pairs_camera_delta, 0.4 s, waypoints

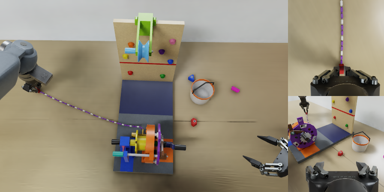R 333 157 743, -60 -24 77, 68 -66 33, 82. L -450 -24 1021, -23 33 92, -43 81 -40, 13. Camera 913, 0 -45 -90

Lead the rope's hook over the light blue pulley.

R: position x=+0 y=+0 z=+0 rotation rx=-0.3 ry=-0.3 rz=+0.0 grip=+1 | L: position x=-2 y=-4 z=-10 rotation rx=+0.0 ry=-0.1 rz=+0.0 grip=-13
